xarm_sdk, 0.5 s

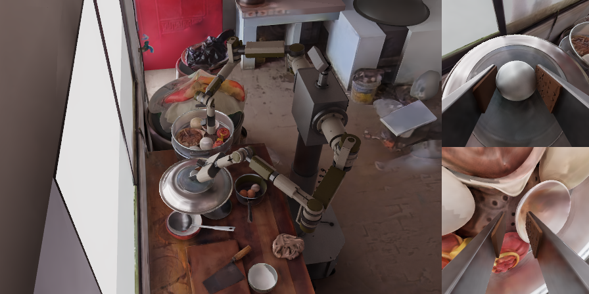R 501 -259 267, -3 -32 -95, -9 -94 33, 27. L 641 230 448, 57 -41 -71, -58 -81 0, 50. Camera 735 1571 1932, -11 -71 -70, -99 16 0
right.set_servo_cartesian([500.9, -258.7, 267.4, 161.0, -0.1, -5.5])
right.set_gripper_position(276)
left.set_servo_cartesian([641.1, 229.9, 447.5, -180.0, -44.9, -35.6])
left.set_gripper_position(502)

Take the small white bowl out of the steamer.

right.set_servo_cartesian([500.4, -261.2, 261.1, 161.0, 0.0, -5.4])
right.set_gripper_position(54)
left.set_servo_cartesian([641.2, 230.0, 447.4, -180.0, -44.9, -35.5])
left.set_gripper_position(72)
